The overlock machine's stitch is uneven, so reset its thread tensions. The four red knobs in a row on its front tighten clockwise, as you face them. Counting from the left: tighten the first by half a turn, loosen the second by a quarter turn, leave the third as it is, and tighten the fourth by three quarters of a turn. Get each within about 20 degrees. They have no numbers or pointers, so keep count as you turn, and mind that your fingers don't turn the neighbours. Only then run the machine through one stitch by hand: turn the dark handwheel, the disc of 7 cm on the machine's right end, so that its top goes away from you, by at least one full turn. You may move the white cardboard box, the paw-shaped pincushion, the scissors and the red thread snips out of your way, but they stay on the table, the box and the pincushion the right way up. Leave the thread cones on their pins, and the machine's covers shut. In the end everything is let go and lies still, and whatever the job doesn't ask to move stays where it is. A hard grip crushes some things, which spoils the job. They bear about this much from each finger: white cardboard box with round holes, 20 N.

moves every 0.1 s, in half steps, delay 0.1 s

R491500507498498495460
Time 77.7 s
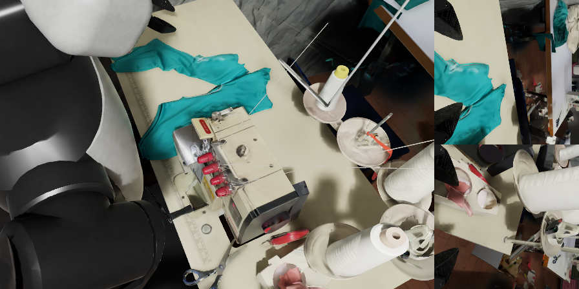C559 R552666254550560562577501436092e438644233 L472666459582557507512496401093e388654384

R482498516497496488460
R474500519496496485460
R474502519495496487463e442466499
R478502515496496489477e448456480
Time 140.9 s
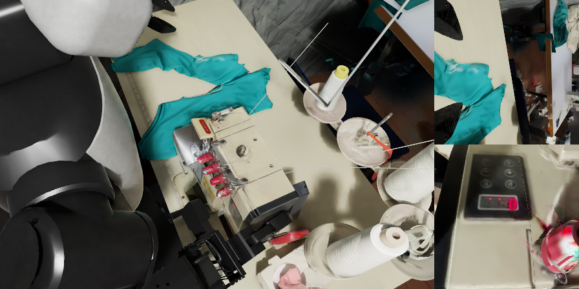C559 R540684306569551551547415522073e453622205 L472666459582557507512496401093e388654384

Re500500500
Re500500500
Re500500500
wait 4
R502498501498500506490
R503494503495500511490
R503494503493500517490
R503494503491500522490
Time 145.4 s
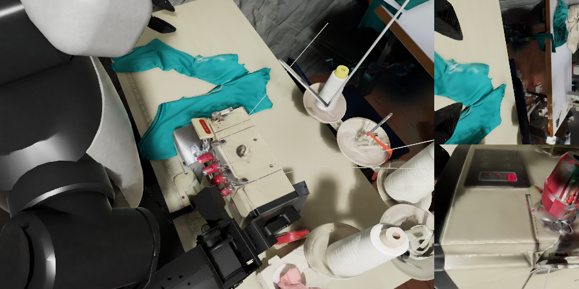C559 R540684307558567547562427528090e457626206 L472666459582557507512496401093e388654384

R497510492513502471500
R499508493513502471500
R494508498513500471500
R496506498513500471500
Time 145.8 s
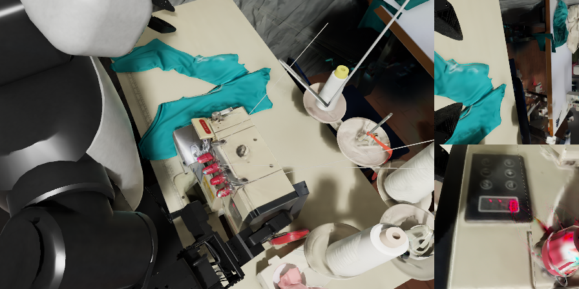C559 R540683307572545553542411519090e448623206 L472666459582557507512496401093e388654384

R496506498513500471500
R499506497513500469500
R500504500514500467500
R500504500513500469500
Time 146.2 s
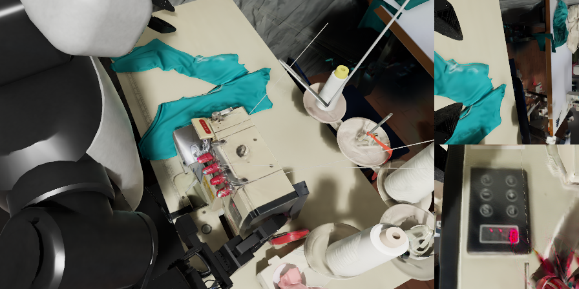C559 R540683306580521557519402509090e445625209 L472666459582557507512496401093e388654384

R502502501513500469500
R502498501513502469500
R499494502513502469500
R498496504510500482500
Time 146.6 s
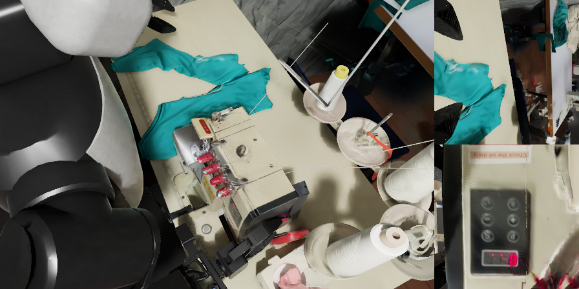C559 R540681306582495557495400498090e444632214 L472666459582557507512496401093e388654384

R501504503
hold
hold
R499500502500500500473
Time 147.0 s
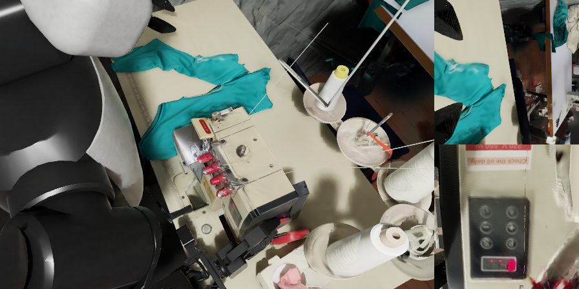C559 R540681306581490557490401496090e444634217 L472666459582557507512496401093e388654384

R499500502500500500473
R499500502500500500478
R499500502500500500491
R500500500500500500495
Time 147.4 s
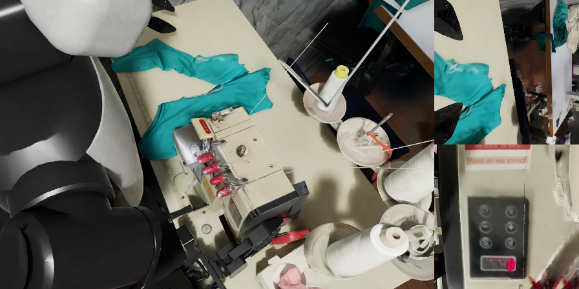C559 R540681306581489557490401496069e444634217 L472666459582557507512496401093e388654384

R500500500500500500495
R499500502500500500495
R499498502498500506505
R499494502494500513500
R499494502491498520500
R498492504490498524500
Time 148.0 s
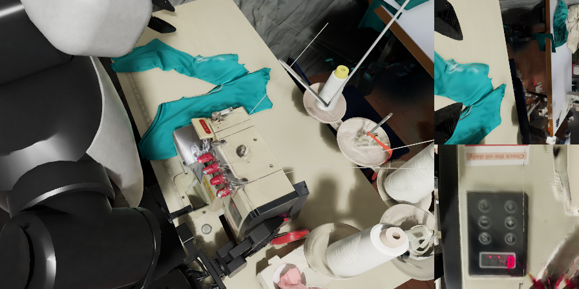C559 R540681306582499557499400500069e443631214 L472666459582557507512496401093e388654384

R498492504487498529500
R500492504486498533500
R500492504486498533500
R500492504486500533500
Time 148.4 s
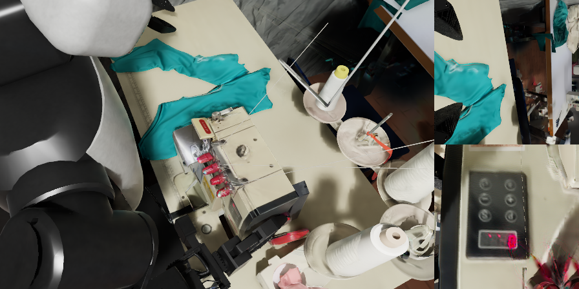C559 R540683306579526556524404511069e445625209 L472666459582557507512496401093e388654384

R502492505486500533500
R502492505486498533500
R502492505486498533500
R505492504486500533500
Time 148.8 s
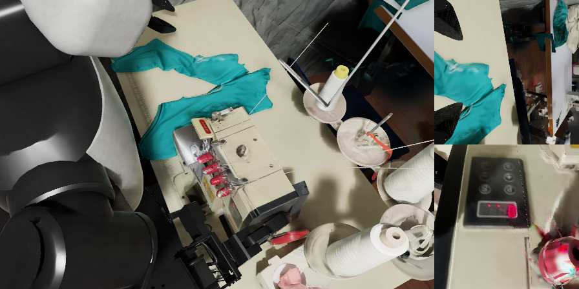C559 R539684306570550551546414521069e448623207 L472666459582557507512496401093e388654384

R505492504488500534500
R504492506488500534500
R507492505486500533500
R507494505486498533500
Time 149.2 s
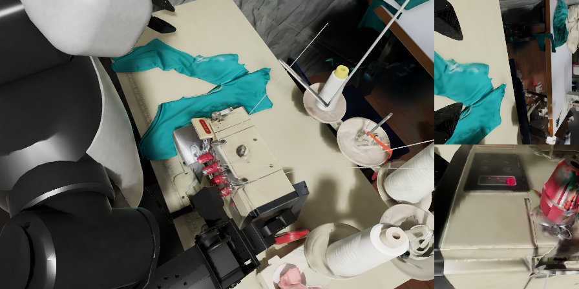C559 R539685306551575543570435531069e459629209 L472666459582557507512496401093e388654384

R507494505487498531500
R507496505487500531500
R505496504488500528500
R505496504490500524500
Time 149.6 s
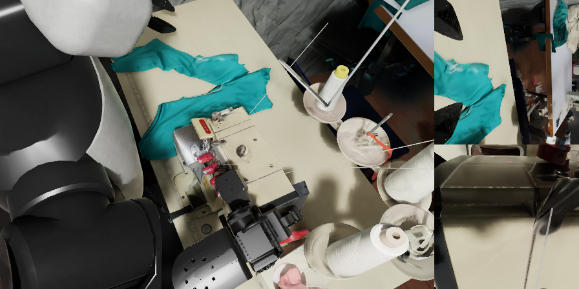C559 R538685306530589534583458537069e472636214 L472666459582557507512496401093e388654384

R506496502494500513500
R506498502498500506500
R502500501498500504500
R500500500498500506500
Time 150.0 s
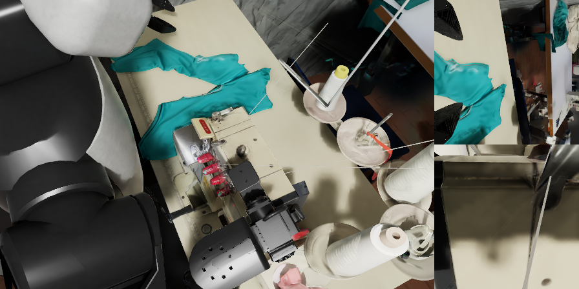C559 R537686305522593531586467538069e479638217 L472666459582557507512496401093e388654384

hold
hold
hold
hold
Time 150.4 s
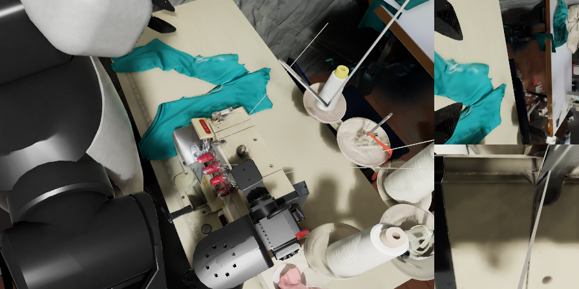C559 R537686305520593530587469539069e480638218 L472666459582557507512496401093e388654384

hold
R500500500500500500522
R500500500500500500522
R501500498499500502518
R501500498500500500507
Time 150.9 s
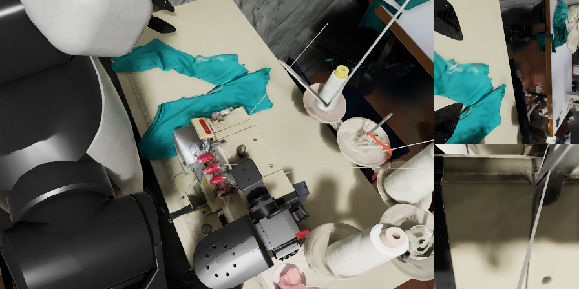C559 R537686306520593530587469539086e480638218 L472666459582557507512496401093e388654384

hold
hold
hold
hold
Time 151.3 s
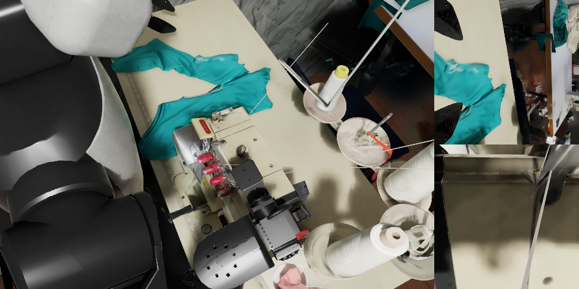C559 R537686305520593530587469539090e478637217 L472666459582557507512496401093e388654384

R498502499506500487500
R497504497510500476500
R487510494509500484500
R491506496510500482500
R500500500512500472500
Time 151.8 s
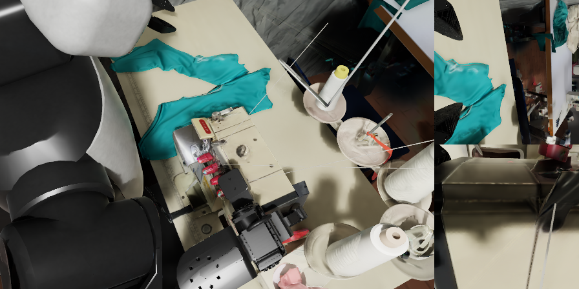C559 R538686306534587536581454537090e471634213 L472666459582557507512496401093e388654384

R495506496513500471500
R493508497515502470500
R494508493514502471500e426466486
R492510492512500472500
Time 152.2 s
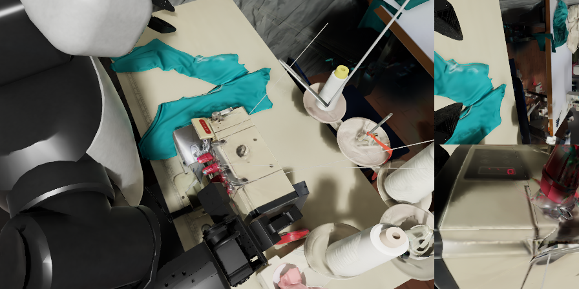C559 R539684307553571545566431530090e458628208 L472666459582557507512496401093e388654384

R498508490513502471500
R496510494513502471500
R493512495513502471500
R494510498513500471500
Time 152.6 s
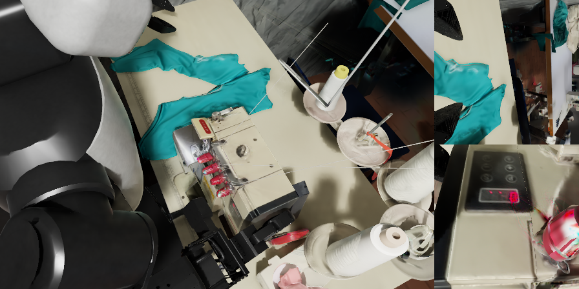C559 R540683307569551552547415521090e448624207 L472666459582557507512496401093e388654384

R494510498513500471500
R497506497513500469500
R496508498515500470500
R499506497515502470500
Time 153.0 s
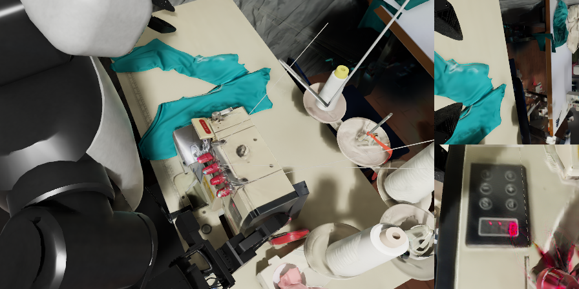C559 R540683307578527556525404512090e443625209 L472666459582557507512496401093e388654384

R500504500513502469500
R499504502513500469500
R499500502513500469500
R500496500513500469500
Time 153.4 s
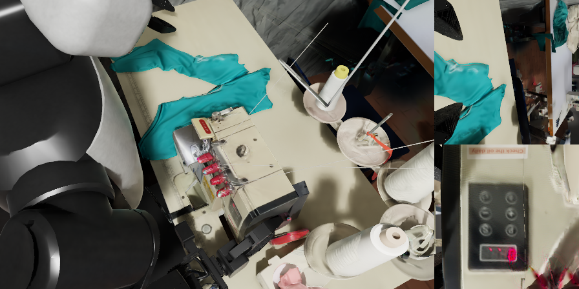C559 R540682306582501558501400501090e442630214 L472666459582557507512496401093e388654384

R499498502510500482500
R501504503
hold
hold
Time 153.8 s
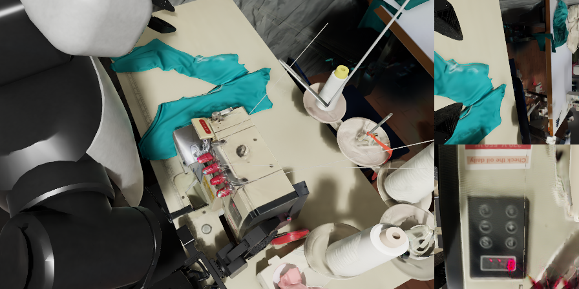C559 R540681307581489557490401496090e443634218 L472666459582557507512496401093e388654384

R498502499500500500473
R498502499500500500473
R500502500500500500478
R499498502500500500490
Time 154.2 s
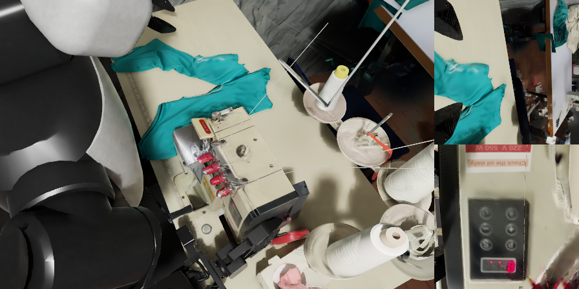C559 R540682306581490557490401496074e443634217 L472666459582557507512496401093e388654384

R499498502500500500490
R500498500500500500490
R499494502498500506490
R497492501495500511490
R497490503492500518490
R498490504490500524490
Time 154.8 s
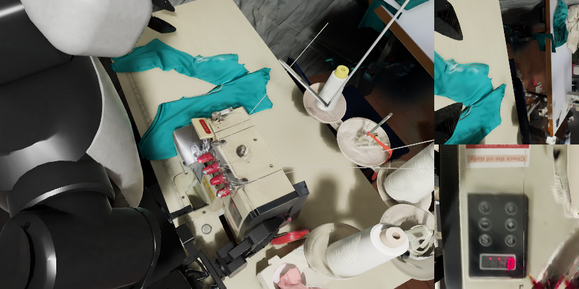C559 R540682306582500557500400500074e442631215 L472666459582557507512496401093e388654384

R498490504487498529490
R498490504487498531490
R500490504486498533490
R500490504486498533490
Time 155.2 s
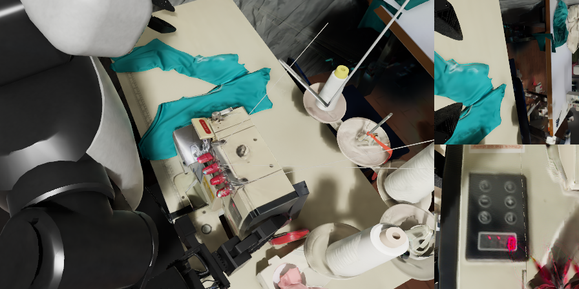C559 R540683306579527555524404512074e443626210 L472666459582557507512496401093e388654384

R502490505488498534490
R502490505488500534490
R502490505486500533490
R504492506486500533490
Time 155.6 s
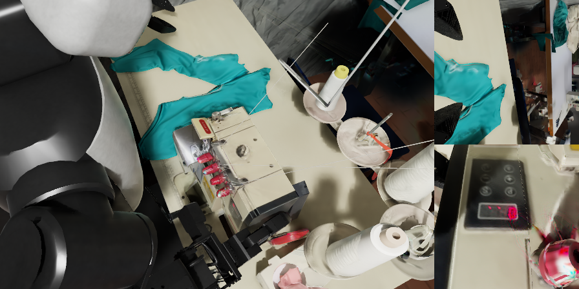C559 R539684306570550551546414521074e446624207 L472666459582557507512496401093e388654384

R504492506488500534490
R506492507488500534490
R506492507488500534490
R506494507488500532490
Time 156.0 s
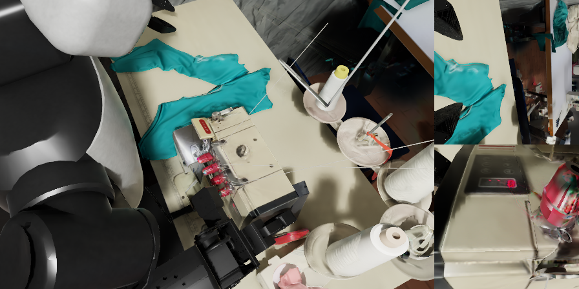C559 R538685306553573544567433530074e455629209 L472666459582557507512496401093e388654384

R506494507488500532490
R506496507486500533490
R505498504488500528490
R505498504492500523490
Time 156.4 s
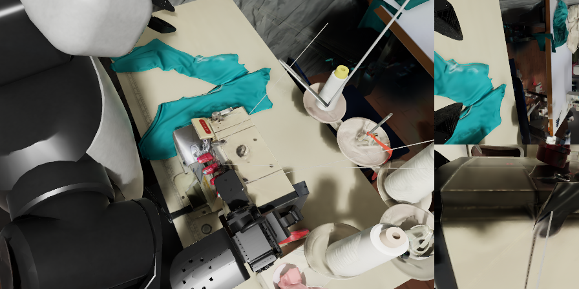C559 R537686305532588535582456536074e469637215 L472666459582557507512496401093e388654384

R505498504496500514490
R505498504497500507490
R501500503498500506490
R500502500497500507490
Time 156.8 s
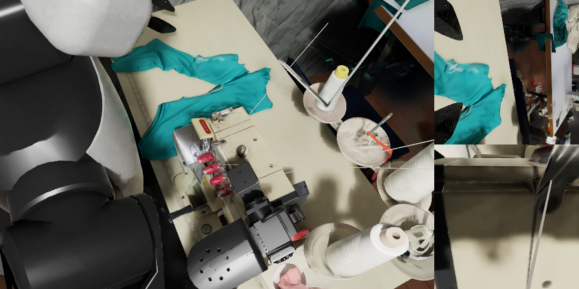C559 R537686305522593530586467538074e476639218 L472666459582557507512496401093e388654384

hold
hold
hold
hold
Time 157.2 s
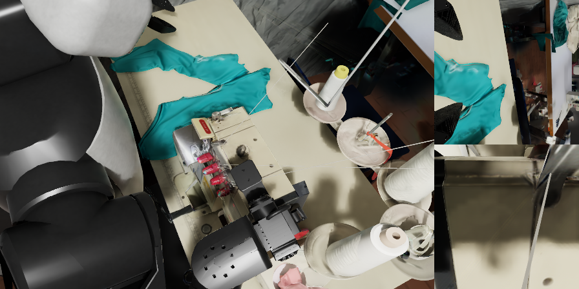C559 R537686305520593530587469539074e478640219 L472666459582557507512496401093e388654384

hold
R502502501500500500517
R502502501500500500517
R500502500500500500514
R498502499499500502506
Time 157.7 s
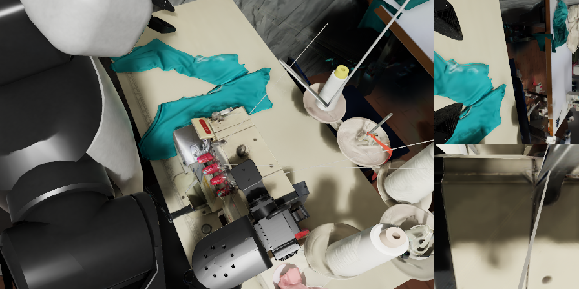C559 R537686306521593530587468539086e478640219 L472666459582557507512496401093e388654384

hold
hold
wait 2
R499502497506500485500
R500504496513500471500
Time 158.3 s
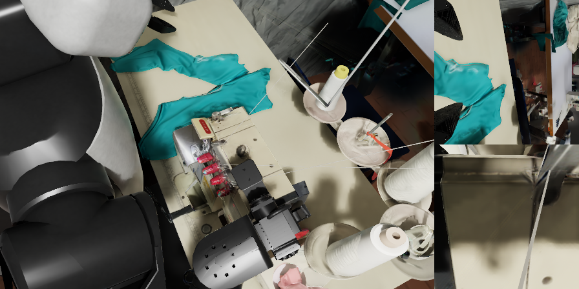C559 R538686306523592531586466538090e477639218 L472666459582557507512496401093e388654384

R490506493513500471500
R492504494514500471500
R495502496515500470500
R494504493513502471500
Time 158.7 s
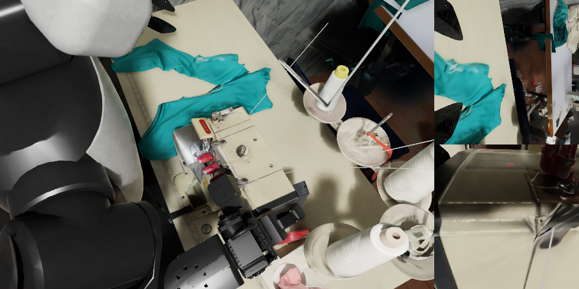C559 R539685306544580541575442533090e462633211 L472666459582557507512496401093e388654384

R495504496513500471500
R495506496513500471500
R497506492513502471500e445474496
R495506496513500469500
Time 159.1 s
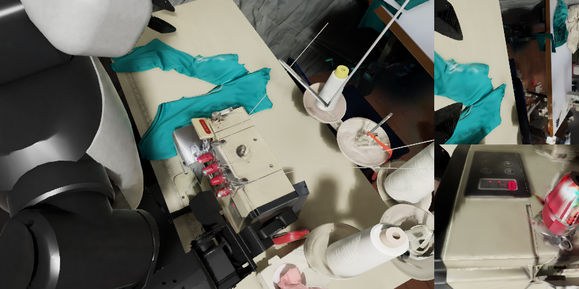C559 R539684307561562549558423526090e451626208 L472666459582557507512496401093e388654384

R496508494513500469500
R495508496513502471500
R497506497513502471500
R498504499513500469500
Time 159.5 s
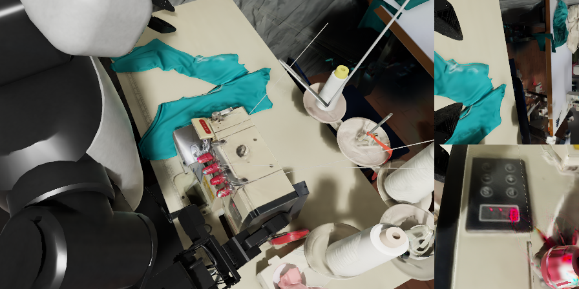C559 R540683307575537554534407515090e443624209 L472666459582557507512496401093e388654384

R499506497513500469500
R500504500513500469500
R501502503513500469500
R501500503514500467500
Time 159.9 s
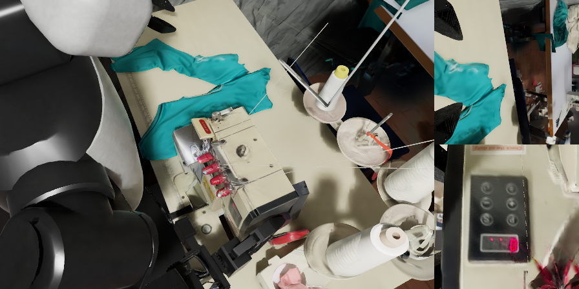C559 R540683306581515557514401506090e441627212 L472666459582557507512496401093e388654384

R501496503514500467500
R499492502513500469500
R501496503508500482500
hold
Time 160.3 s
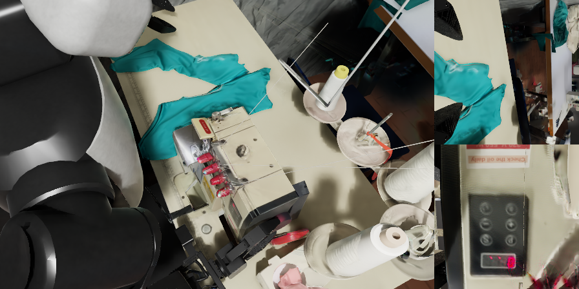C559 R540682306581490557491401496090e441634218 L472666459582557507512496401093e388654384

hold
hold
hold
R499498502500500500473
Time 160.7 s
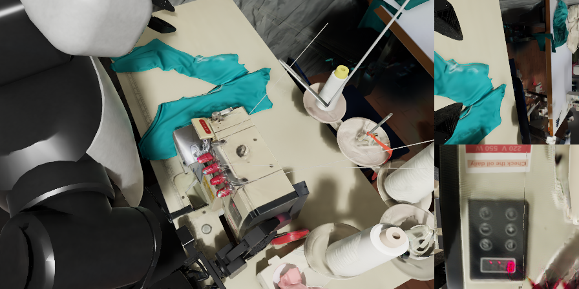C559 R540682306581490557490401496090e441634218 L472666459582557507512496401093e388654384

R500498500500500500473
R500498500502500501478
R500500500500500500491
R500498500500500500495
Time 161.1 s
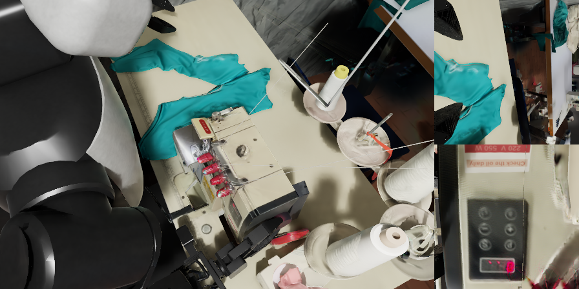C559 R540682307581490557490401496069e441634218 L472666459582557507512496401093e388654384

R500498500500500500494
R500498500500500500494
R500496500498500506505
R497492501495500511500
R497490501492500518500
R499490502490500524500
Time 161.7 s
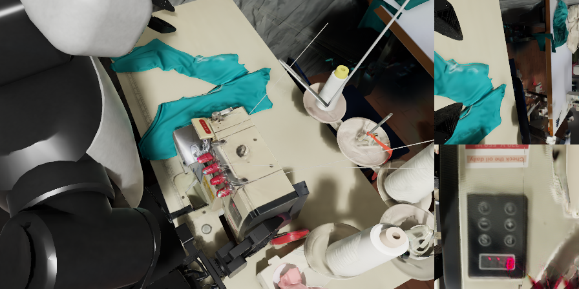C559 R540682307582500557500400501069e441631216 L472666459582557507512496401093e388654384

R499490502488500528500
R499490502487500531500
R499490502486498533500
R500490504488498534500
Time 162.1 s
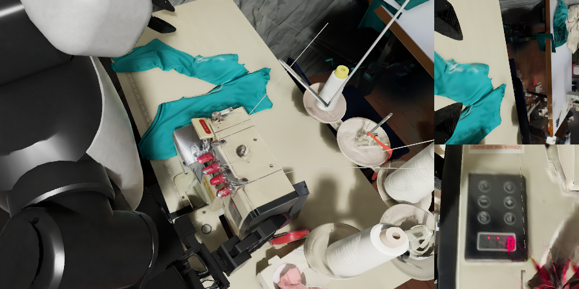C559 R540683306579527556524404512069e441626211 L472666459582557507512496401093e388654384

R501490503486500533500
R503490503486500533500
R502490505486500533500
R503492503486500533500
